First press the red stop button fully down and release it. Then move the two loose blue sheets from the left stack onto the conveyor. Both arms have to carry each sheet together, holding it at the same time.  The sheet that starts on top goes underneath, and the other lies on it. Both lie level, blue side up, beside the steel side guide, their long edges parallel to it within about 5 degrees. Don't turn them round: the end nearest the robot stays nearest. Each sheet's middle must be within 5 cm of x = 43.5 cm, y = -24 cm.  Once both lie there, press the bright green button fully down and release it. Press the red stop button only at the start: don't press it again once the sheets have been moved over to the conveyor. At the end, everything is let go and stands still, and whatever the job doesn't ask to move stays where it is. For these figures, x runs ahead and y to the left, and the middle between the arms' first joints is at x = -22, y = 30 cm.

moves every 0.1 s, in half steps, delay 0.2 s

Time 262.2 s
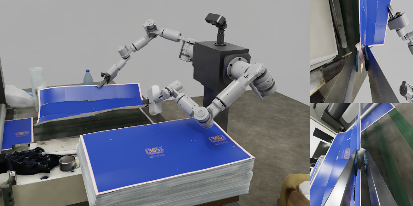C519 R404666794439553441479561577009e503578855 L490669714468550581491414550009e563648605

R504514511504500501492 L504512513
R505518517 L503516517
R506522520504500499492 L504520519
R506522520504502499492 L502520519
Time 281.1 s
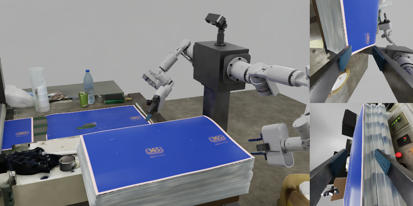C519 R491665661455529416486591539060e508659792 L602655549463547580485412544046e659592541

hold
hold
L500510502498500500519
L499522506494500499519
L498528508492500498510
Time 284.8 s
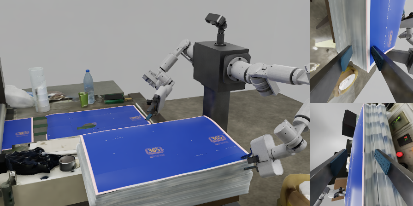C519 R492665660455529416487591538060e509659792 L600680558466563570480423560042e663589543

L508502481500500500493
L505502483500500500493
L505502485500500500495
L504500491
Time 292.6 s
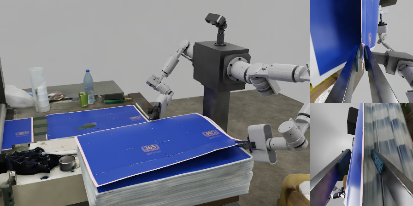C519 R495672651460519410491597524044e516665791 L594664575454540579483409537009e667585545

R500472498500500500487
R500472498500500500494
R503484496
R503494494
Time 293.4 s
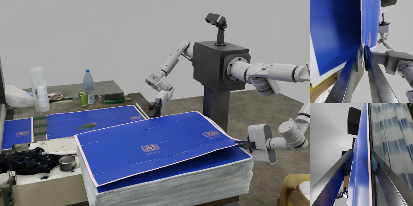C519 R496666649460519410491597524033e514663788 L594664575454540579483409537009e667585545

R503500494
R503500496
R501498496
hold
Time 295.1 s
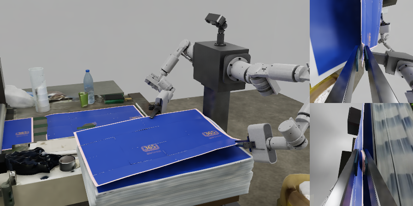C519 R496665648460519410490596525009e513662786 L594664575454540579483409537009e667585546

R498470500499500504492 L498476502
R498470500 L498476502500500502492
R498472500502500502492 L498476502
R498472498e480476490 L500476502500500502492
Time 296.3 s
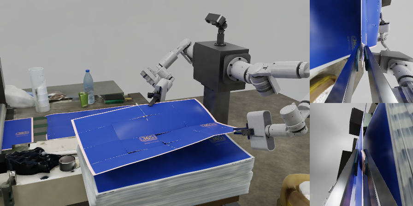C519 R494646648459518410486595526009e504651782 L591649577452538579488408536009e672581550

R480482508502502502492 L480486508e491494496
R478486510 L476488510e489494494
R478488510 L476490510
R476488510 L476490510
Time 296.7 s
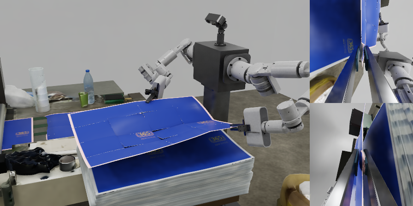C519 R490643650459519411485595527009e499646783 L587645579452536580489407536009e672580550

R473492511 L476494510500502502492
R473494513 L474498509
R475496513e480476519 L474498509
R475498511e480474519 L474498509
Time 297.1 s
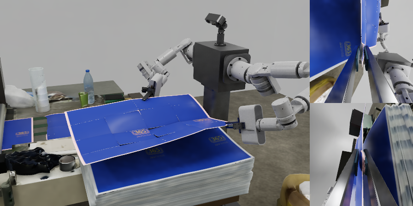C519 R486640652459519411484595527009e496643786 L582643581452536580489407536009e670581548

R473496511502500502492 L473498511
R473496511 L473498511
R475496511 L474498509
R475496513500502502492 L474498509
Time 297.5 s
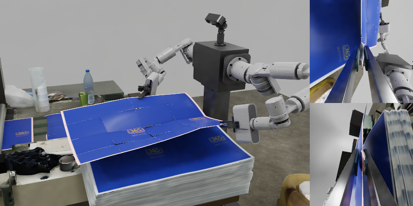C519 R480639654459519411484595527009e493639790 L576643583452536580489407536009e668583547

R473498513 L474498509
R473500511 L473498511502502502492
R473498511 L473498511
R475498511e488478518 L474500509
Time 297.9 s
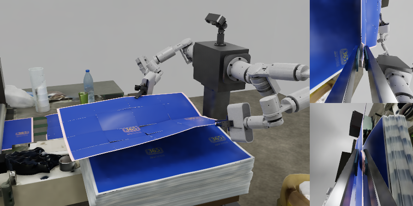C519 R475639657458519411483595528009e491636794 L571643585452536580490407536009e666585545

R475500513 L472500509
R473500513 L474498509
R473498513 L473498511
R475498511 L473500511
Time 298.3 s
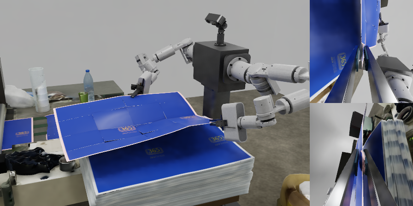C519 R470639659458518411483595528009e489633797 L565643587452535581490407535009e662588543

R473500511 L473500511
R473500511500502500492 L474498509
R473498513 L474498509
R475498513 L473500511
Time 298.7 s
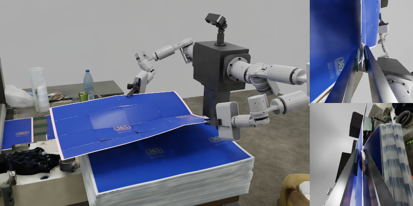C519 R464639662458518411483595528009e488630801 L559642589452535581490407535009e659590541

R473498513 L473500511500502500492
R473500511 L474500509
R475500511502502502492 L474500509
R475498511 L473498511
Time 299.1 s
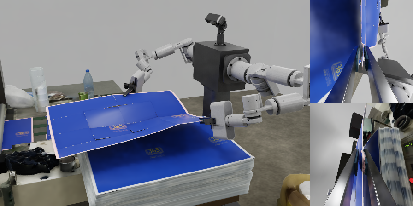C519 R459638664457518412484595528009e487628804 L554642591453535581491407535009e655593539

R475498511e493478513 L474498509
R473498513e493476513 L473500511
R473498513 L473500511502502502492
R475500511 L474498509
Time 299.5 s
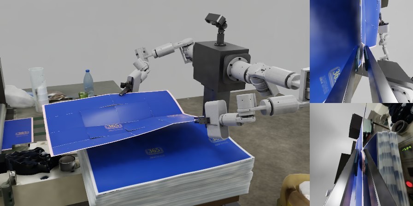C519 R454638666456519412483594529009e486625806 L548642593453535581491407535009e651596538

R473500513 L475498511
R473498513 L473500511
R473498513 L473500511
R475498511 L473498511
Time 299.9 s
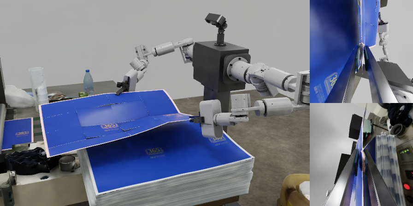C519 R449638669456519412483594528009e485622808 L544642596454534582492407535009e647599537

R473498511 L473498511
R473498513 L473500511
R473498513502502500492 L473500511
R475500511 L474498509
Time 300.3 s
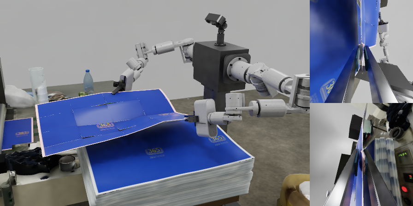C519 R443638671456519412483594529009e485617811 L537642598454534582492407535009e642602536

R475498511 L474498509
R475498511 L473500511500502500492
R473498513 L473500511
R475498511 L475498511
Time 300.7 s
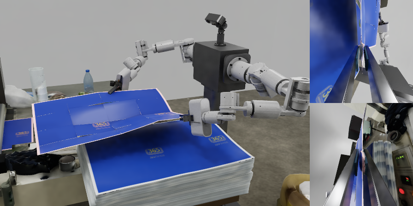C519 R438638673456520412483594529009e484614812 L533642600454534582492407535009e637605535

R475498513 L473498511
R475498513500502502492e499486504 L475500511
R475498513e499486504 L475500511
R475500513 L473498511502502502492
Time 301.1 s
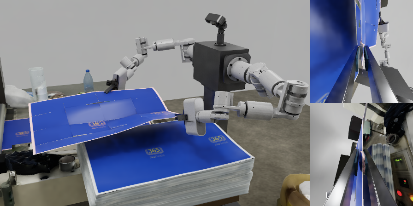C519 R432638676455519413483594529009e483608813 L526642602455534582492407535009e631608535

R475500513 L473498513e471524502
R477498514 L475500513
R475498513 L477502512
R477498512502502500492 L475500511
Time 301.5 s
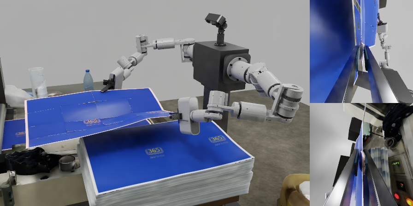C519 R427638679454519413483594530009e483605813 L521641604454533583493406534009e626611535

R477498516 L475500513
R478498518 L476498518
R480500519 L478498518
R478500518502500502492 L478500518
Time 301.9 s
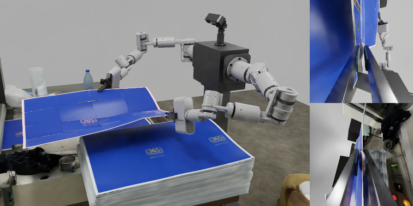C519 R422638683454520414483594531009e483599813 L515642608455533583493406534009e620614536

R478498518 L478500516498502500492e472522509
R482498521504500501492 L480500519e474524509
R485500524 L482498521
R485498524504502503492 L485504524
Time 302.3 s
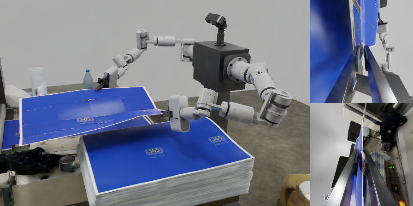C519 R417638687454521414482593532009e483595813 L510641611455534583493407535009e614617538

R485502524 L483502523
R487502524 L483500523
R489502526504500501492 L487500526498502500492
R490500529 L489500526
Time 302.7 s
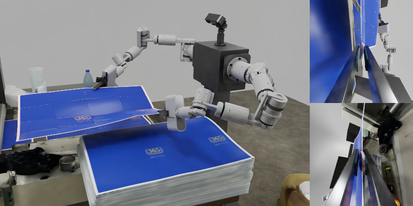C519 R415638691453522415482592534009e483591815 L507642615455534583493407535009e610619539

R490498529504502503492 L489500526
R490502529 L491502525
R493502527504500501492 L491502527e482518511
R492502529506500501492e504478509 L491502527498502500492e480518510
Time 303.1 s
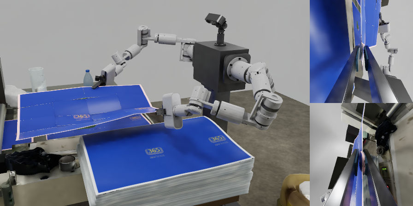C519 R412638697452523416482592535009e484589817 L504642620456535583493407536009e607620540

R491500527 L491502525
R490500529504502501492 L489502526
R495502517 L493500517
R495498517 L495500517498500500492
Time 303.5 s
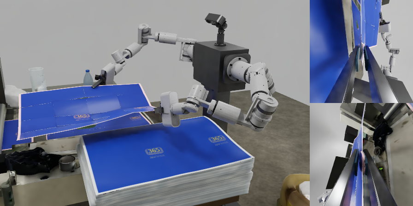C519 R411638703451525416481590539009e485585820 L502643626457536583493407536009e603623542

R495502526504500503492 L493502523
R495502527 L493502525
R492502529504502501492 L493500527
R492502529 L493500527498502500492e479516512
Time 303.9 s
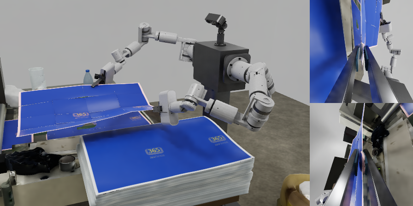C519 R409638707450526417481590540009e486584822 L501643630457537582492407537009e600623543

R492500529504500501492 L491502527e479516514
R494502529506500501492 L493504527
R495500527 L493502527498500500492
R495500517 L495500517
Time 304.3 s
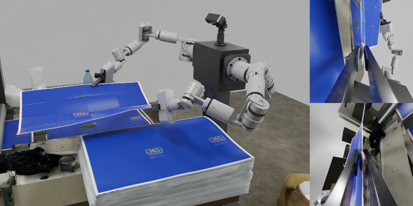C519 R408639713450529418480588543009e487581824 L499643636458538582492408538009e596625546

R494502519502502502492 L495500517
R495502526504502503492 L493502523
R492502531504502501492 L493500527498500500492
R494500529504500501492 L493500527e478516518
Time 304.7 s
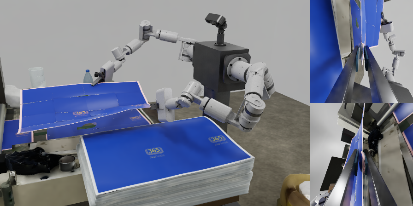C519 R407639718449530419479587545009e488579827 L498644640458538582492408539009e593626547

R494500529504500501492 L493500527498502502492e478520520
R494502529504502501492 L493504527
R495502527504502501492 L491502527
R492502529504502503492 L493502527498500500492
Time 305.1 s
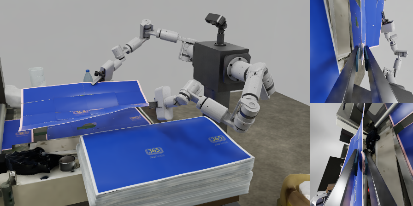C519 R406639724449532420479586547009e489577829 L496644646458540582492409540009e589628550

R495500517 L497500516
R496500520504500501492 L495500517
R495502526 L493502523
R493502527504500501492 L493502527498502500492e479516522
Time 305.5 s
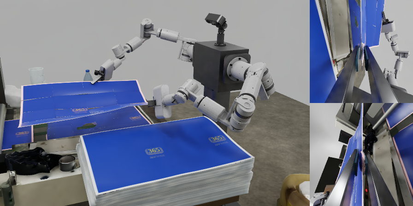C519 R405640728447532421479585549009e490576831 L495644651458540582492409541009e586629552

R494502529504502501492 L491500527e477516524
R494500529504502501492 L491500527
R492502529504500501492 L493502527
R494502529504500503492 L495502527498500500492
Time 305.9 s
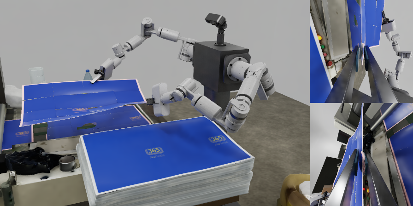C519 R404640734447535423479583552009e491574832 L493644657459541582493409542009e582631557

R494502529504502503492 L493502527
R494502519 L495500517
R495502517504500501492 L497500518498502500492e486514520
R495502526 L493502523e483516525
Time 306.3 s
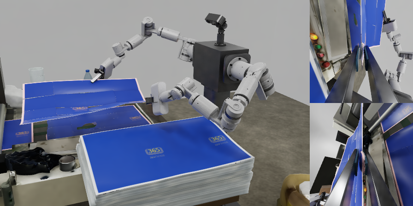C519 R403640739446536423478582553009e493573834 L492645662459542581492410543009e579631559

R494502529504502501492 L495504527
R497502528504502501492 L495504527
R494502529504502501492 L493502527
R494504529504502501492 L493502527498502500492
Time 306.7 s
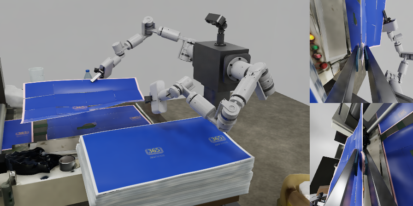C519 R402641745446537425478580556009e494572836 L491645667460543581493410543009e575633564

R494502529504500501492 L493502527
R494502529504500501492 L492502529e482514531
R494502519 L497502518e489518524
R497504518504502501492 L499504518498500500492
